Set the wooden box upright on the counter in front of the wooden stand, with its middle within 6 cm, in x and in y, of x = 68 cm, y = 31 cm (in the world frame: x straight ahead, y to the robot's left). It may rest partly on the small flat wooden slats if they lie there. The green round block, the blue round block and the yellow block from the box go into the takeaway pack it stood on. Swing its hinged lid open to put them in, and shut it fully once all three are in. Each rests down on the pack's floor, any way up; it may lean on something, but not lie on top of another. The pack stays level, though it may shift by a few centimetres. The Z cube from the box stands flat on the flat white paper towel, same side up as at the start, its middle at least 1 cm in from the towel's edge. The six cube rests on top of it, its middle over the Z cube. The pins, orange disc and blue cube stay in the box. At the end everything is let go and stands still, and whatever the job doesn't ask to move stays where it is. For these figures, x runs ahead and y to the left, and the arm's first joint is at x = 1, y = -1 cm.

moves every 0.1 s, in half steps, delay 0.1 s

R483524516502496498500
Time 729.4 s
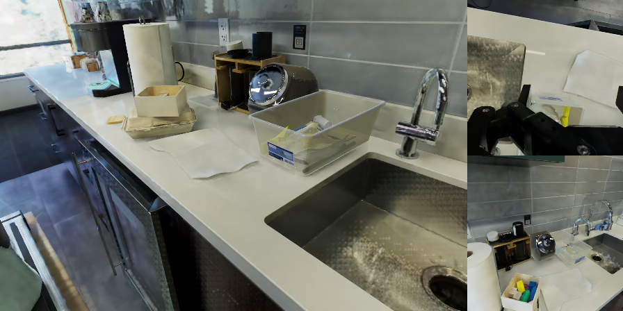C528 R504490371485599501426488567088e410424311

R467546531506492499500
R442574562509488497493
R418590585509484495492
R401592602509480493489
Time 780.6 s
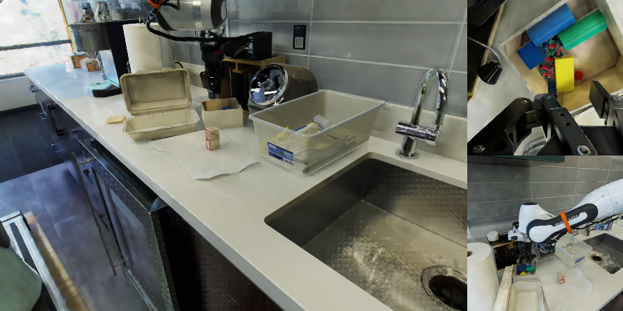C528 R482570497497599514460512409040e459473375

R497574518514484504500
R495566521512490504500
R495560521510494502500
R497556522508498501500
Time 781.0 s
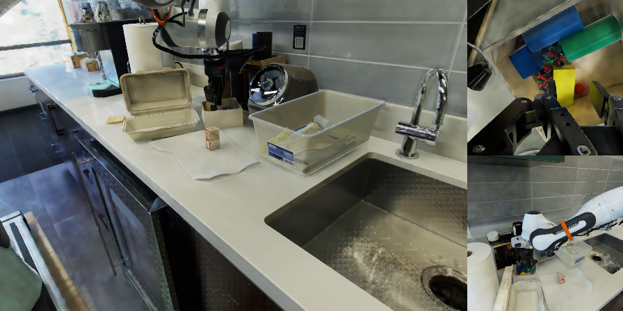C528 R482579497494598517467514407040e462478375

R499554522506500501500
R503548523506500499500
R507542523506500499500
R509532524507500497500
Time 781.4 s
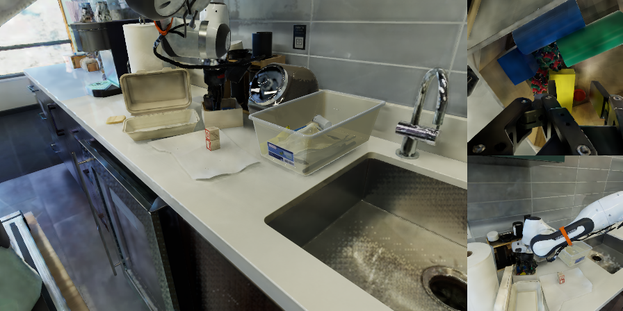C528 R480587497492598517468514406040e463481376

R509526524507500497500
R507524521505500497500
R507524521505500497500
R507522521505500497460
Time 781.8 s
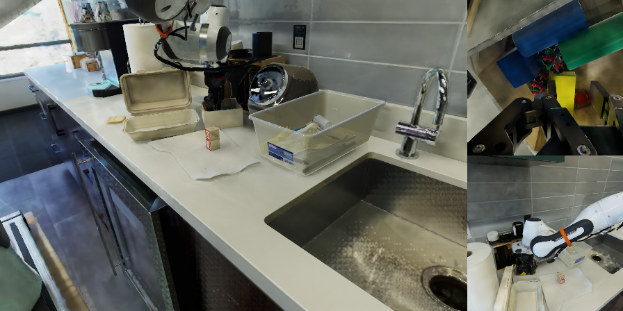C528 R480588497492598518468514406040e463482376

R507520521505500497460
R505520519505500497463
R502522512502500498473
R503524509502500498483
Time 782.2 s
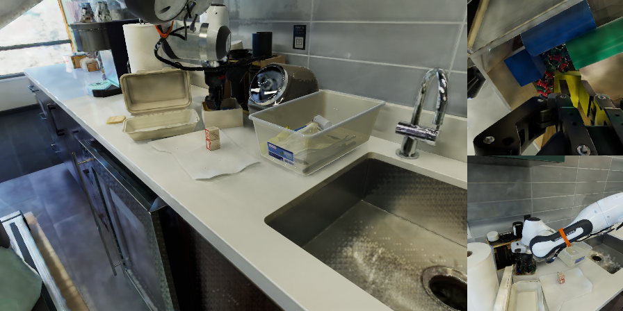C528 R481587499493598519468516407013e462483377

R503524509502500500493
R503522509
R502522510
R502522510
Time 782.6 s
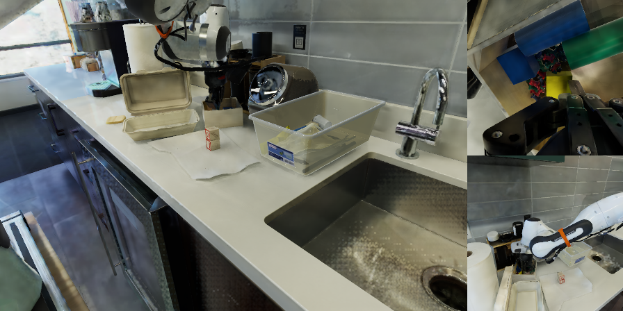C528 R481587499493598519468516407000e462483377

R502522510
R502520510
R502520510
R502520510
R502520510
R502520510
R502520510
R502520510
R501502508502502498500
R499484506503504496500
R499484518499504494500
R497482530497502493500
R497490532495504491500
R498500528491504493500
R502508516493504495500
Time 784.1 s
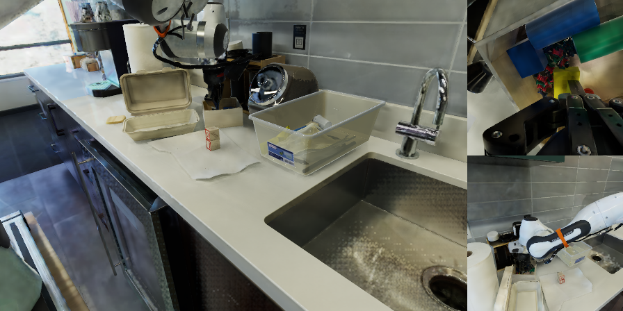C528 R481586501496598518470516406000e460483379

R505514507494506497500
R510512502496506499500
R510508498498506500500
R509508491496506501500
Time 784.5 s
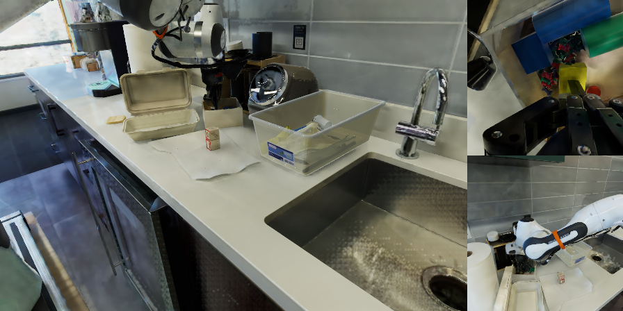C528 R480587503497599516471515406000e458485381

R509510483494506501500
R510510477491506503500
R510512471490506502500
R509512467487506504500
R509512467487504504500
